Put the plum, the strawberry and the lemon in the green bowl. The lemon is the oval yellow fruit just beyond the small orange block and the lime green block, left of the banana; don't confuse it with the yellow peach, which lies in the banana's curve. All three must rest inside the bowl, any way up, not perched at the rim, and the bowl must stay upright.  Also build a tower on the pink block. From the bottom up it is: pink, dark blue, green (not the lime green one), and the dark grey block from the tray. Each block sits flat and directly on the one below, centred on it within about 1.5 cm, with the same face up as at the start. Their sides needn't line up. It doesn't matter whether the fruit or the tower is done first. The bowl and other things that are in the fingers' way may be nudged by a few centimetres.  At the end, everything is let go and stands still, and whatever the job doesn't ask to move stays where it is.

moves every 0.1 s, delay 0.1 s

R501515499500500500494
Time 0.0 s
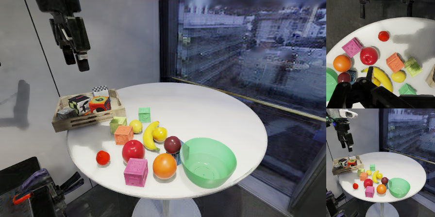C529 R447524349500600501430500571088e360442267

R502530497500500500495
R503543496
R503536496
R504538495500500500494
R506539495500500499494
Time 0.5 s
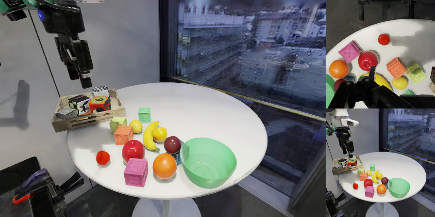C529 R447536348499600500430499572082e361442269

R507544495
R506534495
R507536494500499499494
R508538494500499499494
R508544493
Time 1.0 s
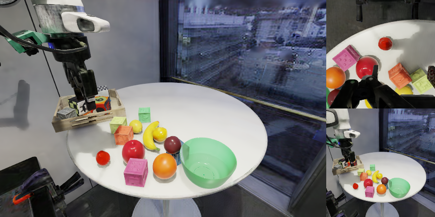C529 R448550347499600500431499572071e365440272

R507535493
R507537493500498499495
R508539494500498499495
R508541494
R507535494
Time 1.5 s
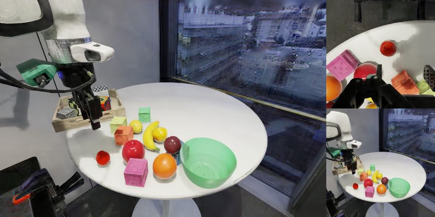C529 R448564346499600500431499572065e371438278

R507532495
R507527496
R507524496
R507521496
R506517496
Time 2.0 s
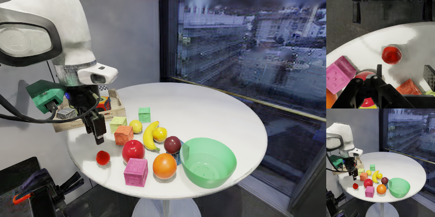C529 R449575345499600500431499572065e378437284

R506514497
R506512497
R506511497
R505511497
R505511497
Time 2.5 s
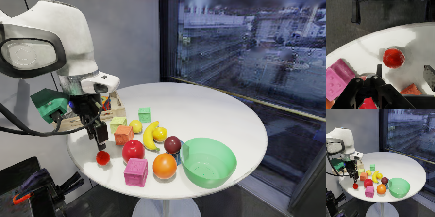C529 R449579345499600500431499572065e382437287

R505508497
R505504497
R505502497
R505500497
R505500498
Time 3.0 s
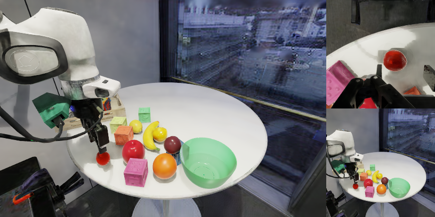C529 R449581345499600499431500572066e384437289

R505500498
R504500498
R502500498
hold
hold
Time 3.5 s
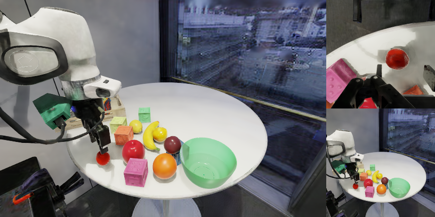C529 R450581344500600500430500571066e384437289

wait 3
R501511500
R502520500
R502523500
R501525500
R501523501
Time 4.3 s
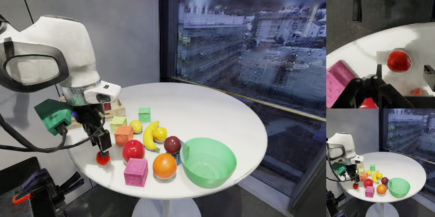C529 R451586344501600500430500571066e387437292

R501520501
R501517502
R501514502
R501512503
R501511503
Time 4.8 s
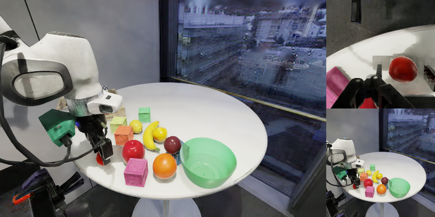C529 R451592343500600500429501571066e393438297

R501511503
R501509504
R501506504
R501503504
R501501505
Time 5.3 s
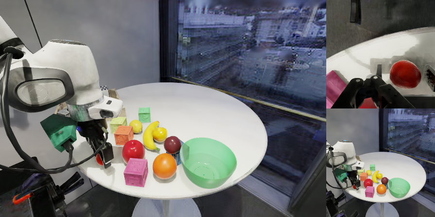C529 R451595343501600499429501571066e395439299

R502500505
R502500505
R501500504
R500501503
R499501502
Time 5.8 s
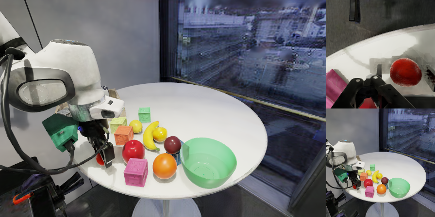C529 R451595344500600500430500571066e396439300

hold
hold
hold
hold
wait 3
R499499500500500500460
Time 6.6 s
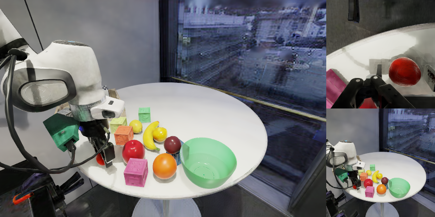C529 R451595344500600500430500571066e396440300

R499499499500500500460
R499499499500500500460
R499499499500500500460
R499499499500500500460
R499499499500500500460
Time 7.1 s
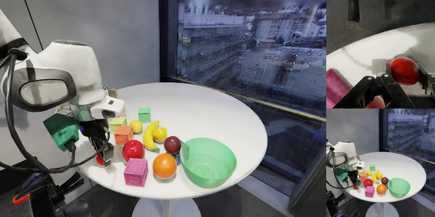C529 R451595344500600500430500571041e396440300

R499499499500500500460
R499499499500500500460
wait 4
R501480500
R502461500
R508449500501497499490
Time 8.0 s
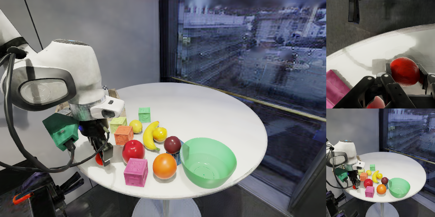C529 R450593344498600500430499571041e393439297

R514444500503493498490
R521449498504490497490
R526457497504489497490
R533466496504488497490
R539472497504488497490
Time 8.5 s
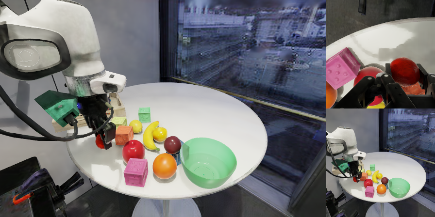C529 R457575344500600505423497564041e383437286

R546479497504488497490
R550484498504487498490
R548489499503488498490
R550493500503488499490
R552496501503488499490
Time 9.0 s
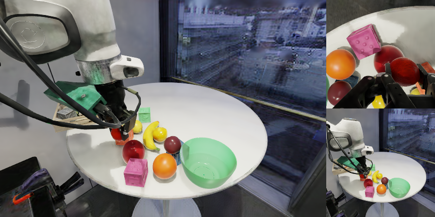C529 R471567342503599512414496551041e385437284

R555497502503487499490
R546500502501490499490
R547500502501490499490
R549500502502489498490
R555498502503488498490
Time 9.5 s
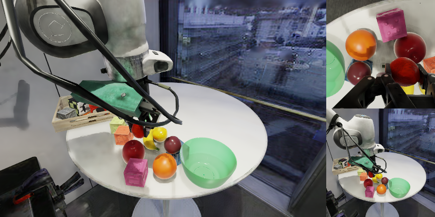C529 R485564341502599517408495538041e392438289

R546500501502491498490
R549500500501490498490
R551501500501489498490
R556499499502488498490
R548501498501491499490
